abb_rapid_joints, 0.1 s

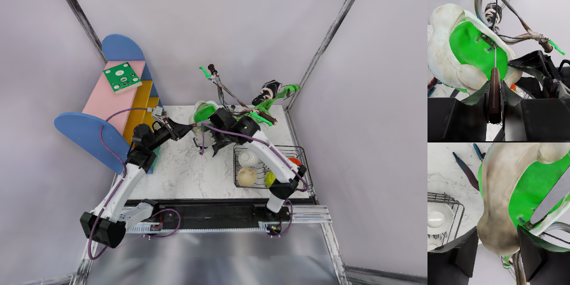R joints 49 101 124 -79 9 -71, 303 -43 325, 47 33 -82, 73 38 57, 56. L joints -17 61 57 5 29 -42, 307 103 368, 69 -72 0, -54 -51 67, 13. Camera -137 -7 960, 52 0 -85, -1 -100 0
T_ROB_R: MoveAbsJ [48.9,101.0,123.6,-79.1,9.3,-71.5], vmax, fine, tool0;
T_ROB_R: g_MoveTo 55.7;
T_ROB_L: MoveAbsJ [-17.3,60.6,56.9,4.7,28.9,-42.1], vmax, fine, tool0;
T_ROB_L: g_MoveTo 12.9;

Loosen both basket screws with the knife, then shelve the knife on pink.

T_ROB_R: g_MoveTo 15.1;
T_ROB_L: MoveAbsJ [-17.1,58.5,55.6,6.1,30.0,-25.9], vmax, fine, tool0;
T_ROB_L: g_MoveTo 0.0;
